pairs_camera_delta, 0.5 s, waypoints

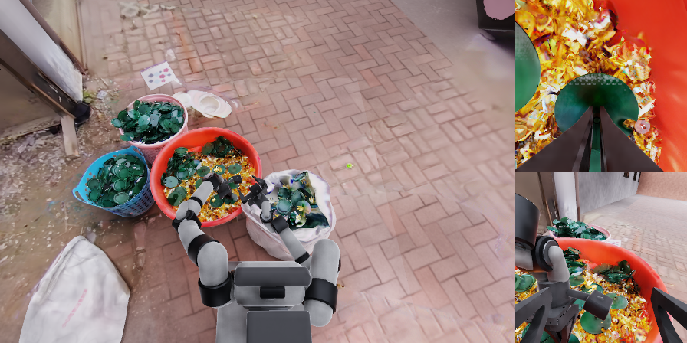R -53 55 1240, -62 -66 42, 78 -60 20, 89. L -145 135 1434, 36 58 73, 32 65 -69, 6. Camera 1755, 1 -47 -88

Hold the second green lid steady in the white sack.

R: position x=+0 y=+0 z=+0 grip=+1 | L: position x=-11 y=-30 z=-38 rotation rx=-0.5 ry=-0.3 rz=-0.8 grip=-3
